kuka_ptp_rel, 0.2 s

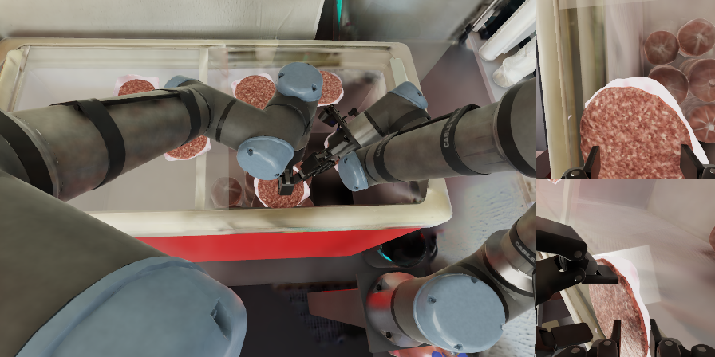R joints -72 -113 -140 -26 142 -10, 320 -116 -1, -32 72 -61, 25 -56 -79, 26. L joints -121 -107 -118 -54 85 -118, 316 -69 9, -17 1 -98, 98 -5 -17, 71. Camera 56 41 722, 35 -10 -93, -10 -99 7

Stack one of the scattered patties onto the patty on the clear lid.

R: PTP_REL {A1 0.12, A2 -0.15, A3 0.02, A4 -0.01, A5 0.53, A6 0.14}
L: PTP_REL {A1 0.70, A2 0.02, A3 -0.26, A4 0.72, A5 0.34, A6 0.65}
L: GRIP(70.2)
